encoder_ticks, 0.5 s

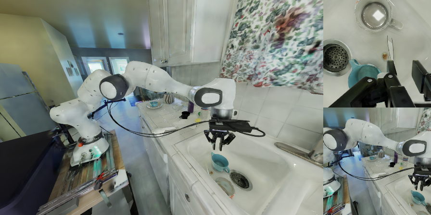R joints -42 54 2 -58 -12 112 -75, 568 -537 262, -10 -14 -99, -64 77 -5, 26. Camera 154 -693 656, 47 79 -39, 84 -54 -6
1575,2657,2067,1388,1916,3322,1193,26

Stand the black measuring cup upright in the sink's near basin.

1637,2506,2101,1206,1988,3363,1482,26
